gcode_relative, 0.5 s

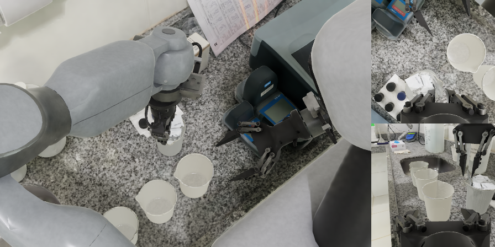R 270 -89 85, 31 84 -44, 94 -35 -1, 89. L 387 -13 113, 0 1 -100, -65 76 0, 23. Camera -8 238 1016, 38 -30 -87, -62 -79 0

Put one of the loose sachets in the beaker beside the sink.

T1 G91 G1 X0.0 Y0.0 Z0.0 A0.0 B0.0 C0.0 S89.4
T2 G91 G1 X0.0 Y0.5 Z-0.3 A0.0 B-0.1 C0.4 S9.5
